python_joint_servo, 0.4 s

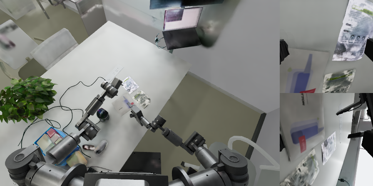R joints 128 -83 -133 -82 5 52 -67, 506 38 93, 69 57 -45, 35 28 89, 96. L joints 33 97 -66 -48 -8 84 -96, 680 150 77, 34 -22 -91, 77 -50 41, 96. Camera 38 -46 1321, 44 1 -90, 3 -100 1
right.servo_j([2.233, -1.449, -2.318, -1.432, 0.080, 0.908, -1.178])
right.gripper.move(0.096)
left.servo_j([0.570, 1.701, -1.153, -0.837, -0.144, 1.474, -1.669])
left.gripper.move(0.096)

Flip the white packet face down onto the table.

right.servo_j([2.205, -1.460, -2.317, -1.450, 0.031, 0.907, -1.154])
left.servo_j([0.561, 1.718, -1.146, -0.806, -0.140, 1.457, -1.682])
